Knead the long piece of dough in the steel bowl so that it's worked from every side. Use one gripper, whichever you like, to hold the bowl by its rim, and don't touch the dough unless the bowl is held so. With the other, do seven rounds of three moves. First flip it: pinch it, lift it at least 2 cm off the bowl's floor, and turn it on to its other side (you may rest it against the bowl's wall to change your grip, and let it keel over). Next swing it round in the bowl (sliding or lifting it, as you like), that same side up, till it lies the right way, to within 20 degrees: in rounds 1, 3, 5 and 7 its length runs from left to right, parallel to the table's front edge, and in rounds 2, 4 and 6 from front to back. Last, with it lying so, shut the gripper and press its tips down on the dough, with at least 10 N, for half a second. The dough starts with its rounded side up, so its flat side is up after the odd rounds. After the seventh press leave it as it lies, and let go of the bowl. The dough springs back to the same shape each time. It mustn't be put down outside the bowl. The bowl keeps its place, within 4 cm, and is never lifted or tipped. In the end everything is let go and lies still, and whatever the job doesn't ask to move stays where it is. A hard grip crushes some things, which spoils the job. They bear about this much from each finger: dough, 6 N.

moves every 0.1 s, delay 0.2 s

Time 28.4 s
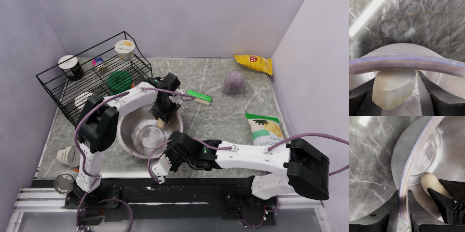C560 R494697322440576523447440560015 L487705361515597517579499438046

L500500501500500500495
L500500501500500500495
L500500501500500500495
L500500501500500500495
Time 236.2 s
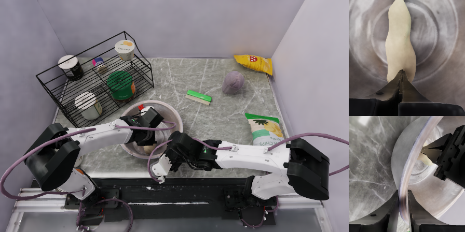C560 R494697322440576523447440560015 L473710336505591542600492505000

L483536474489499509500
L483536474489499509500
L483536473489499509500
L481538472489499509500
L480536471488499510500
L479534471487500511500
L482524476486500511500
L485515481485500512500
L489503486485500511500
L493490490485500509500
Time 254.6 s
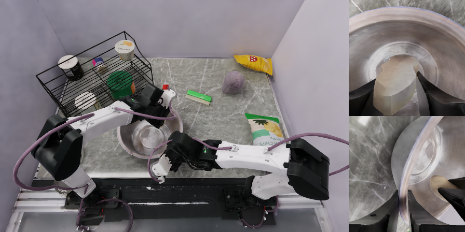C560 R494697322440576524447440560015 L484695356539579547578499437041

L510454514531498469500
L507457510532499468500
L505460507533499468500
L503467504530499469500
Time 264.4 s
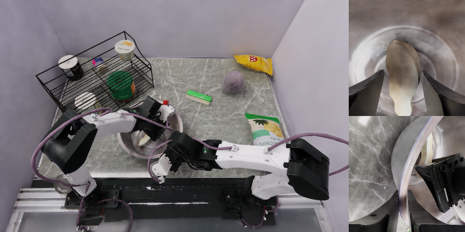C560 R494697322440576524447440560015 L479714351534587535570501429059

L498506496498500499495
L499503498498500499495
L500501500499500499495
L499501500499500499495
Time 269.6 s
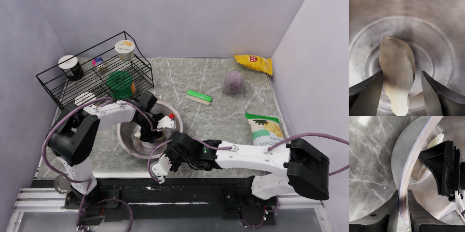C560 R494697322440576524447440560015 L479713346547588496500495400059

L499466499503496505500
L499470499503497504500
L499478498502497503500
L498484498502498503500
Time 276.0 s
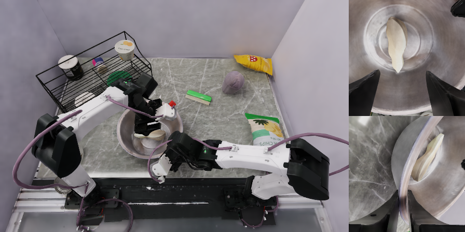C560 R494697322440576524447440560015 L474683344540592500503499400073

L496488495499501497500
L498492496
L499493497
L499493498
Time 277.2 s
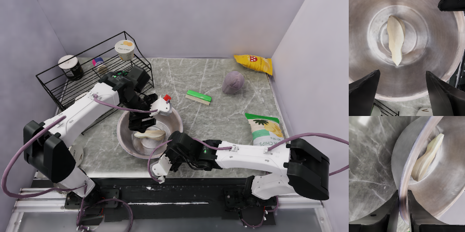C560 R494697322440576524447440560015 L473677342543590499502498400073

hold
R500500500500500500540
R500500500500500500540
R498498501500500501540
R491490504502500506517
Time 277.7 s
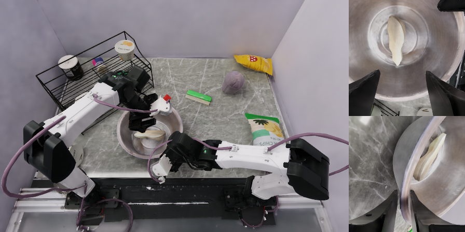C560 R496699321444580522444444561052 L473677342543590499502498400073

R488486505503500507513
R488486505503500507505
R489487504503500507500
R491489504502500506500
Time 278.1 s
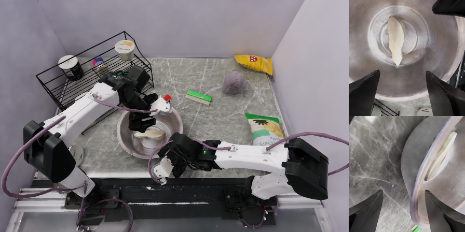C560 R496700321444580522444444561068 L473677342543590499502498400073

R493491503502500504500
R497493501
R500495500500500500500
R503494499
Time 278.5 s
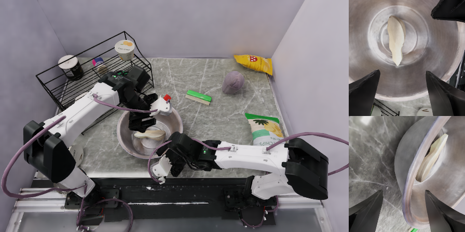C560 R494698322441577523446441560068 L473677342543590499502498400073

R505492498
R507489496499500497500
R510487495499501496500
R512481493498501495500
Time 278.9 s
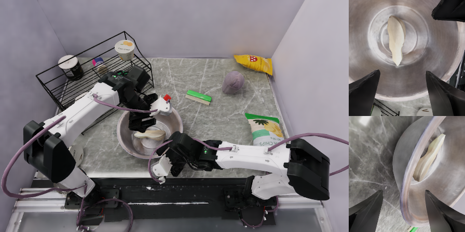C560 R494696322440576523447440560068 L473677342543590499502498400073

R514476492498501495500
R515469490498501495500
R516466490499502496500
R516467490499502496500
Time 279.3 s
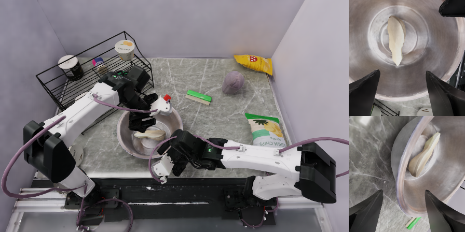C560 R496689320440576522446440559068 L473677342543590499502498400073

R516470491499503496500
R514474493499503495500
R513477495499503496500
R511482497499503496500
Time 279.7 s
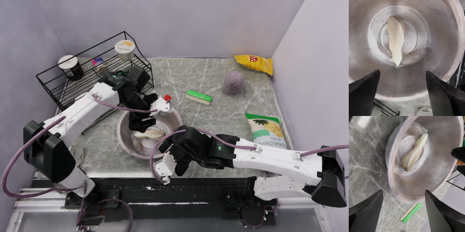C560 R497677317437575522447439558068 L473677342543590499502498400073

R509486498499503497500
R508492499499503497500
R507496499499503497500
R507500500500503497500
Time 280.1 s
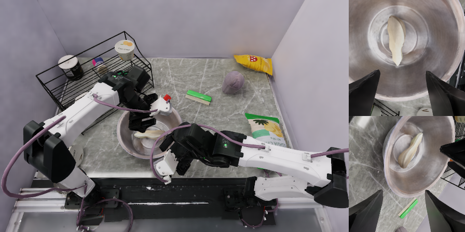C560 R497671317437575521447439558068 L473677342543590499502498400073

R507499500500503497500
R506498501500503498500
R506498501500503498500
R505498501
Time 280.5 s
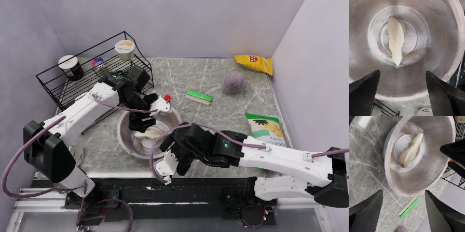C560 R498671316438576521446439559068 L473677342543590499502498400073

R503499501
hold
hold
hold
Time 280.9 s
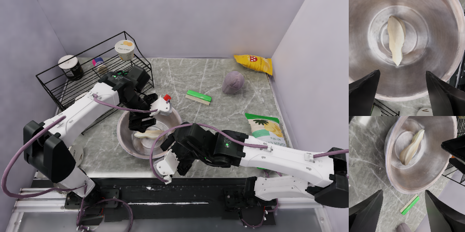C560 R499671316440576523447440560068 L473677342543590499502498400073

hold
hold
hold
hold
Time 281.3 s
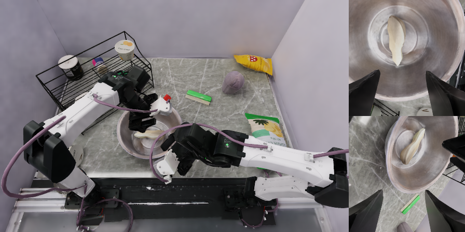C560 R499671317440577523447440560068 L473677342543590499502498400073

hold
hold
hold
hold
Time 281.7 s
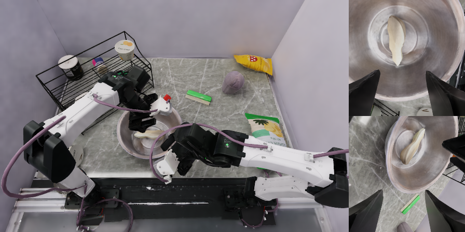C560 R499671317440577523447440560068 L473677342543590499502498400073

hold
hold
hold
hold
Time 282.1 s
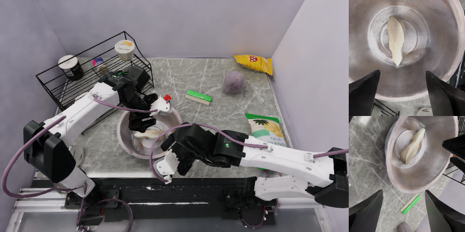C560 R499671317440577523447440560068 L473677342543590499502498400073

done
